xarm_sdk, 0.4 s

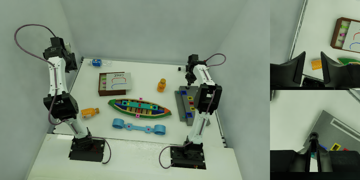R 481 -365 113, 30 -43 -85, -82 -57 0, 11. L 375 443 276, 53 19 -83, 34 -94 0, 39. Camera -195 21 944, 56 2 -83, 7 -100 2
right.set_servo_cartesian([481.1, -364.7, 112.6, -179.9, -31.9, -55.0])
right.set_gripper_position(102)
left.set_servo_cartesian([375.0, 442.8, 276.2, 179.9, -34.4, 20.1])
left.set_gripper_position(379)

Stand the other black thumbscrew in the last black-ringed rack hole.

right.set_servo_cartesian([480.9, -365.9, 102.5, -180.0, -31.7, -54.7])
right.set_gripper_position(0)
left.set_servo_cartesian([375.0, 442.8, 276.1, 179.9, -34.3, 20.0])
left.set_gripper_position(385)
